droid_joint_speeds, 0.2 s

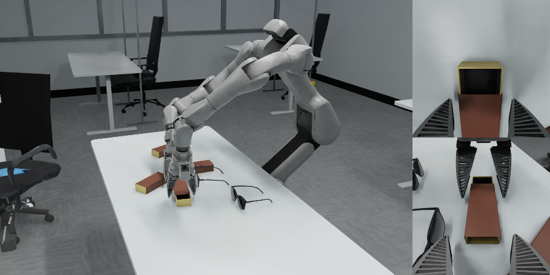R joints -16 -37 -53 -85 16 -23 51, 513 33 39, 10 71 -69, 99 -14 0, 106. L joints -46 31 140 -71 131 -5 45, 539 166 28, -4 -25 -97, 99 -15 0, 99. Camera 983 1685 861, -32 -88 -34, -94 35 0

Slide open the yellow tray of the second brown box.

[0.01, 0.03, -0.01, 0.05, -0.02, 0.00, -0.02, 0.10, 0.00, -0.02, -0.01, 0.02, 0.00, 0.01, 0.01, 0.16]
